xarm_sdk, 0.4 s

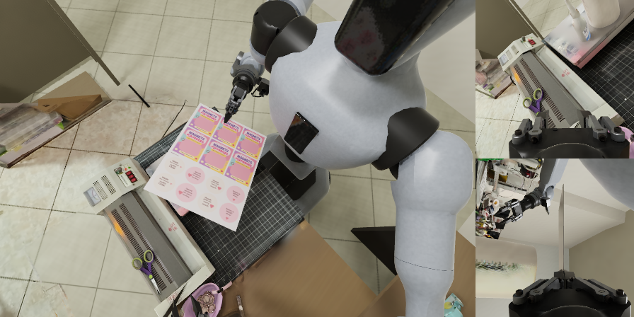R 183 -177 307, 80 47 37, -43 3 90, 1. L 572 89 214, -8 -72 -69, -73 51 -46, 44. Camera 357 60 904, -20 -22 -96, -74 68 0
right.set_servo_cartesian([183.3, -177.4, 306.7, 67.9, 12.8, 115.3])
right.set_gripper_position(14)
left.set_servo_cartesian([571.9, 89.3, 213.5, -146.4, -34.6, -145.5])
left.set_gripper_position(415)

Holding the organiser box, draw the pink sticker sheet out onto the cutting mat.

right.set_servo_cartesian([204.6, -83.9, 311.6, 72.9, 16.3, 132.6])
right.set_gripper_position(0)
left.set_servo_cartesian([570.6, 90.5, 211.8, -146.7, -34.4, -145.6])
left.set_gripper_position(413)
